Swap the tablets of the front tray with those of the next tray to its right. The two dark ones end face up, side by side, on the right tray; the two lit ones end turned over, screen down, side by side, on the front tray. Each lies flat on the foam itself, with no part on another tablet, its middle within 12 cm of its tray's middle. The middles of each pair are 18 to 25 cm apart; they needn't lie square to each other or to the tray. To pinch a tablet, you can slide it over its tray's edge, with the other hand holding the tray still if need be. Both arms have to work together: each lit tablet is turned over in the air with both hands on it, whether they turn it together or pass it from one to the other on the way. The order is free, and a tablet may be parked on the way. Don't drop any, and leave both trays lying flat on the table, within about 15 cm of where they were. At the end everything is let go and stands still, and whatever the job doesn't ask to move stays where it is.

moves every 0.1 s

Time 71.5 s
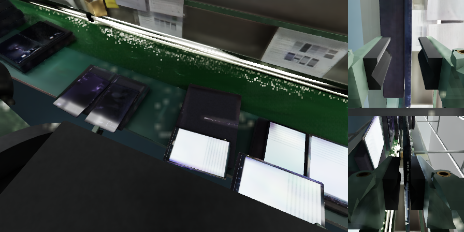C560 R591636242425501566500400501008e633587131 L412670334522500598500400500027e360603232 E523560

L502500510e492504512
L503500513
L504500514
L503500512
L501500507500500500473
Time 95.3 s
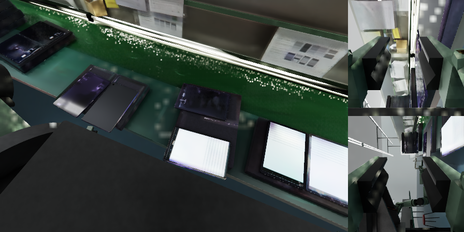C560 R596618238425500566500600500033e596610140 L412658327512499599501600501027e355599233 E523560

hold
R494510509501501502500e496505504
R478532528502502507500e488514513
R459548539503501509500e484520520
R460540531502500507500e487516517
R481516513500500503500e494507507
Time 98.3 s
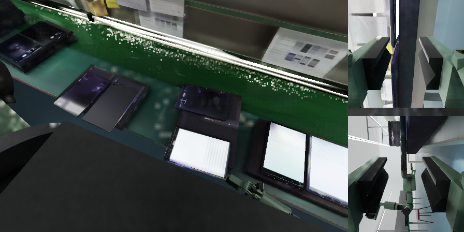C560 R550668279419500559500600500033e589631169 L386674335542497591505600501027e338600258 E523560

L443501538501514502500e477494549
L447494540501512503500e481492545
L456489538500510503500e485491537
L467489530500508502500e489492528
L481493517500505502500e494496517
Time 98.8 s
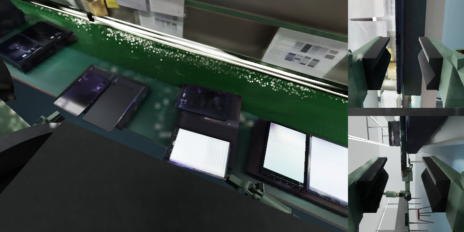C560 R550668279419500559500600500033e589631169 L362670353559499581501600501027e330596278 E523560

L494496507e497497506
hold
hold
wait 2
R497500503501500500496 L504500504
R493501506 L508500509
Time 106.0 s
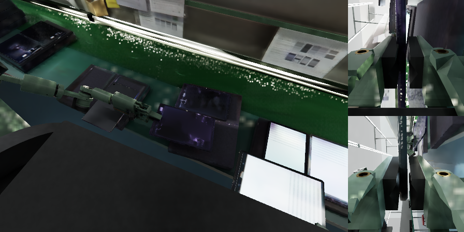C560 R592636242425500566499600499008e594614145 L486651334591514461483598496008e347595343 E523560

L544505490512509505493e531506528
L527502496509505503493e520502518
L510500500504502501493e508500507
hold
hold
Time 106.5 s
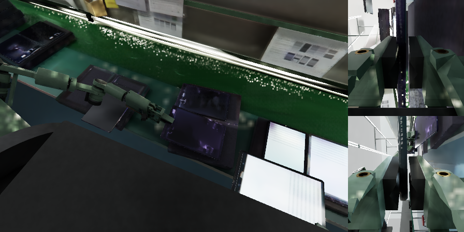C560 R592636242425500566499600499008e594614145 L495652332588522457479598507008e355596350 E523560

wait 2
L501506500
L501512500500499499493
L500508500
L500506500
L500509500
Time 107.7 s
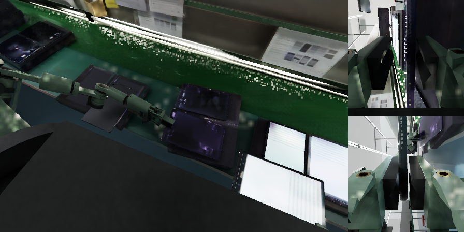C560 R592636242425500566499600499008e594614145 L496657332588520458481598506023e357600348 E523560

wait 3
L501501500
L500507500501500503500
L499513500502500506500
L499512501502500506500
L499512501502500506500
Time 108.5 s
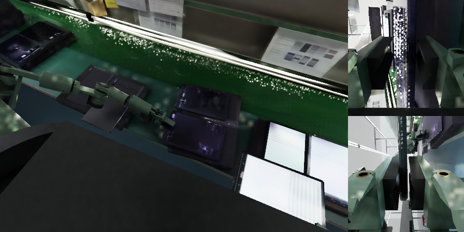C560 R592636242425500566499600499008e594614145 L496661332587528458473596509023e357598350 E523560

L499514501502500506500
L499512501502500505500
L500512500502500505500
L500513500502500506500
L500512500501500505500
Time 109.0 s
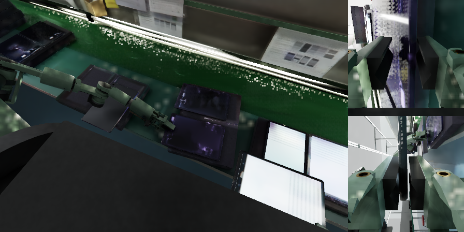C560 R592636242425500566499600499008e594614145 L495668332583538459463592512023e359596354 E523560

L500512501501500503500
L495505503
L491496504
L489495506
L488495506
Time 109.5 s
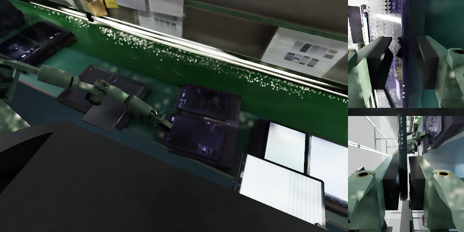C560 R592636242425500566499600499008e594614145 L492669333582540460461591512023e358594354 E523560

L488495506
L492497504
L491481505
L487465507
L487464495498500493513
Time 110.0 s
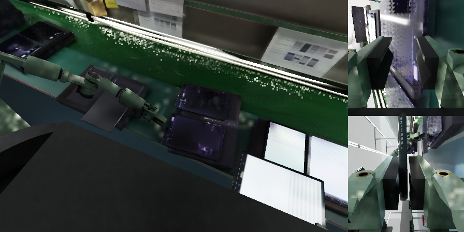C560 R592636242425500566499600499008e594614145 L486657336583538460464593512025e351586354 E523560

L489466481496500487513
L488470474494500486510
L489469475494499486500
L494483486496499492500
L498497496
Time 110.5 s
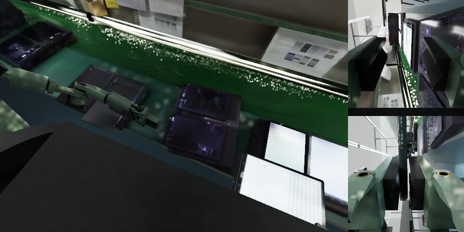C560 R592636242425500566499600499008e594614145 L481643325589516457485599505035e343588343 E523560

hold
hold
hold
L509502498499501500500e507507503
L533504489498502497500e524525507
L562503475496504494500e547544511
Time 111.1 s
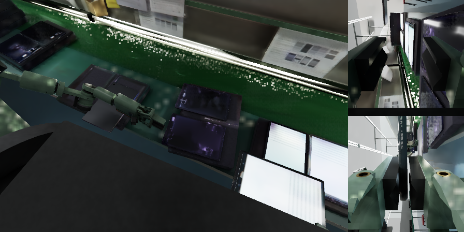C560 R592636242425500566499600499008e594614145 L488644324589514456486599504035e347593345 E523560

L584499459495507493500e570554515
L596492444496510492500e589552516
L596484432497513493500e600541515
L584479428499514494500e598527511
L562481436502512495500e580514506
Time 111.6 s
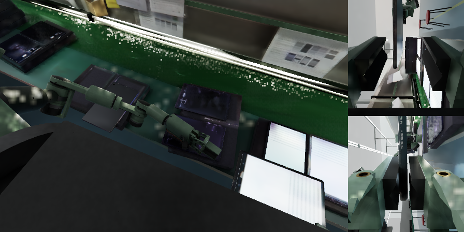C560 R592636242425500566499600499008e594614145 L537638290578500438499600499035e394617352 E523560

L536487459502508497500e551505503
L514494485501503499500e520501501
L503499498
hold
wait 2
L505500496
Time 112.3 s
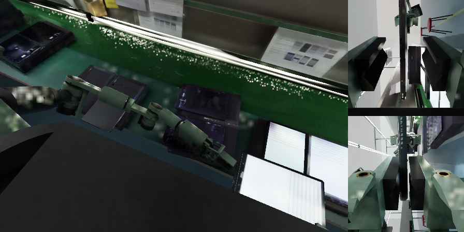C560 R592636242425500566499600499008e594614145 L544636283575499434501600500035e406618353 E523560

R500499500500500499493 L509499492
L510499490
L509500491
L509500492
L509499492
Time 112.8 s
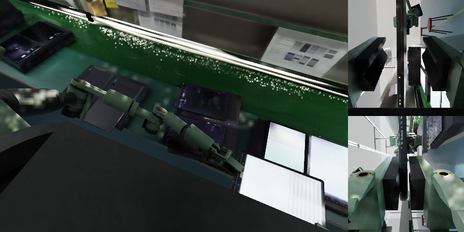C560 R591635242425500566500600499008e594614145 L549636278575499434501600500035e411620351 E523560

L508499493
L507499494
L506499494
L504500496
L501501499499500500465
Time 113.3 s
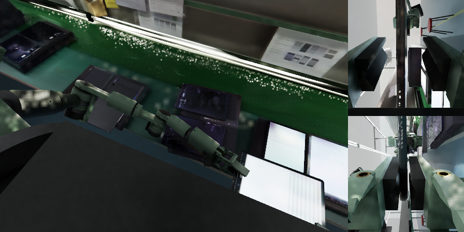C560 R591635242425501566500600499008e594614145 L552636276575499434501600500029e414620349 E523560

L500500500499500500465
L500500500500500500477
L500500500500500499493
L500500500500500499493
L500500500500500500493
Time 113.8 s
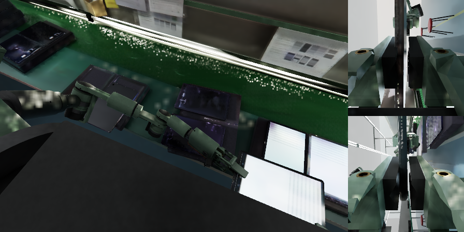C560 R591636242425501566500600499008e594614145 L552636276575499434500600499008e414621349 E523560

R500488500 L500484500
R500475500 L500468500
R500484500484500514493 L500480501484500515493
R500497500467500529493 L500495501467500529493
R499501499463500532493 L500499501463500532493
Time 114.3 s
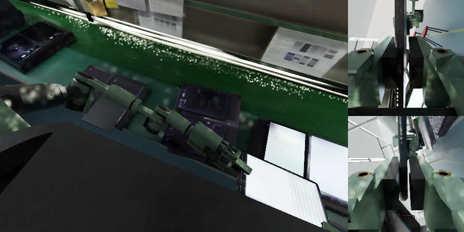C560 R591629242425500566471590467008e597610140 L552629276575500434471590467008e415615356 E523560

R500501499463500532493 L500500500463500532493
R500500500464500532493 L501500501463500532493
R500500500464500532493 L501499501463500532493
R500500500463500532493 L501499501463500532493
R500500499463500532493 L500499501463500533493
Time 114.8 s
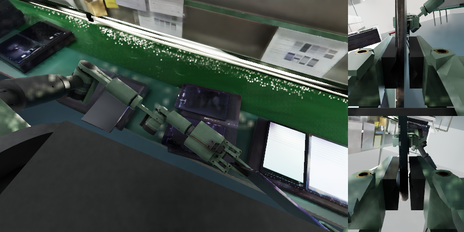C560 R591629242425501566435514425008e607602134 L552629276576500434435514425008e420608362 E523560

R500500499464500532493 L500499501463500532493
R500500500463500532493 L501500501463500532493
R501500500463500532493 L501499501463500532493
R501501500463500532493 L501499501463500532493
R500501500463500532493 L501499500463500532493
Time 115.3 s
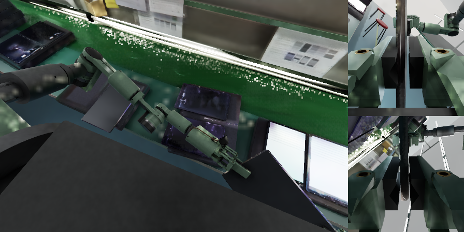C560 R591629242425500566456426450008e619593130 L552629276576500435456426450008e426600368 E523560

R500501500463500532493 L501498500463500532493
R500501500463500532493 L501499501463500533493
R500501499463500532493 L501499501463500532493
R501501499480500517493 L501498501480500517493
R500501499497500502493 L500499500497500502493
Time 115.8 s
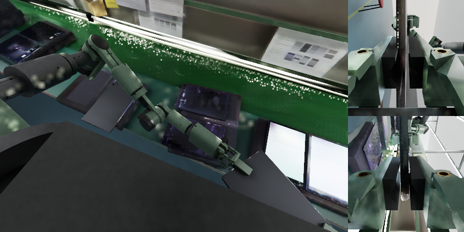C560 R591629242425500566500400500008e630586128 L552629276576500435500400500008e433592371 E523560

hold
hold
hold
R500500500500499500527 L501498501
R500498500500500500527 L501497500
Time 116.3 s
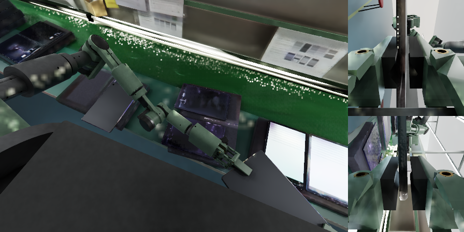C560 R591629242425500566499400499019e630585128 L552629276575500434500400499008e432591372 E523560

R500497500500500500523 L500497500
R500497500500500500506 L500496500
R504489496e496494496 L494488507
R509482492e496488494 L487480513
R510478491 L485476516
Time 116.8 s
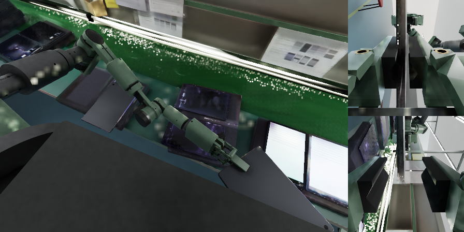C560 R593624241425500566499400499033e629582127 L549625278575500434500400500008e429589374 E523560

R510477491 L483475517
R506487494 L491486511
R501497498 L499497504
Re497504500
Re497504501
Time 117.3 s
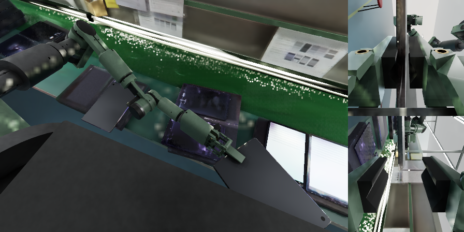C560 R596618238425500566499400500033e629577125 L545619283575501434500400499008e423584377 E523560

hold
hold
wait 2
L496500502498499500493e494503500
L487500509495496498493e479512497
L474502519492491495493e460521493
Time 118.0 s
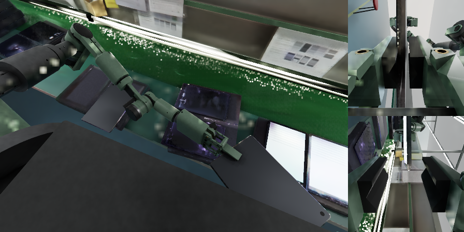C560 R596618238425500566499400500033e629577125 L541618285578495438496400504008e416587376 E523560

L460506529489486494493e442527488
L448509537488481495493e428527481
L437512542489477495493e419523474
L427514545489474497493e416515467
L420516544492473500493e417503464
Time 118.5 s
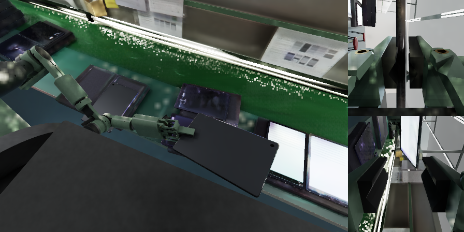C560 R596618238425500566499400500033e629577125 L509623307595477477481404518008e378597364 E523560

L418515541495473502493e424493464
L420513535497475504493e435485466
L429510527499479505493e448481472
L446506518500485505493e463483479
L468503509500491503493e479488488
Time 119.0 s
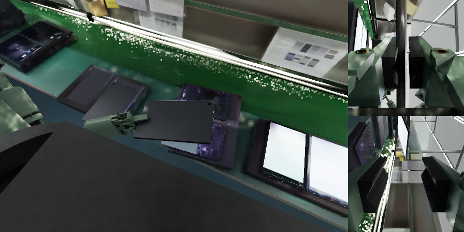C560 R596618238425500566499400500033e629577125 L474627322598483514481403513008e350590350 E523560

L488501503500497501493e493496496
L498500499
hold
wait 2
L494503504499497501493e497500497
L479512517497490502493e490500488
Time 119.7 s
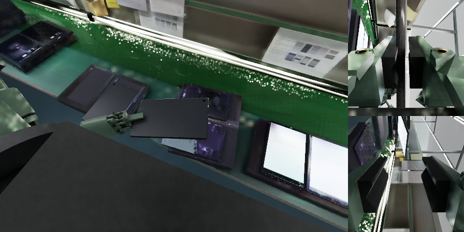C560 R596618238425500566499400500033e629577125 L469628325597484521481403513008e347589347 E523560

L458523531494482504493e482501478
L435531538493475506493e476498470
L415534538494471507493e473495465
L399531532495470509493e471491462
L393524522497471511493e472486464
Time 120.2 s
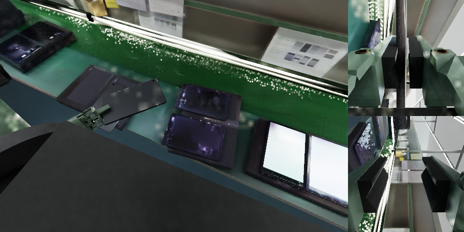C560 R596618238425500566499400500033e629577125 L426643344575499566486402514008e334587331 E523560

L399514512499475511493e477485468
L418505505501481509493e483486476
L450501500501489506493e490492485
L482500499500496502493e496496494
L497500499
